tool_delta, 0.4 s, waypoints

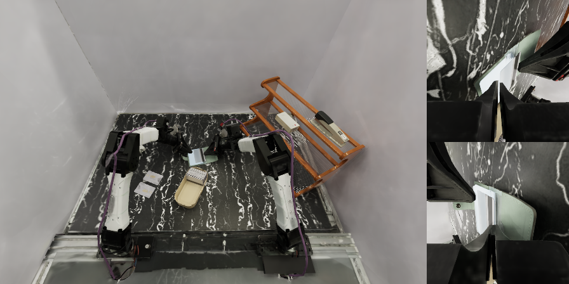R -29 791 550, -84 50 22, 53 84 13, 0. L -120 789 560, 76 63 18, 61 -78 14, 0. Camera 812, 1 79 62, 100 -1 0

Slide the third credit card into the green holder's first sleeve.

R495498505501498500500 L500500500500500500500
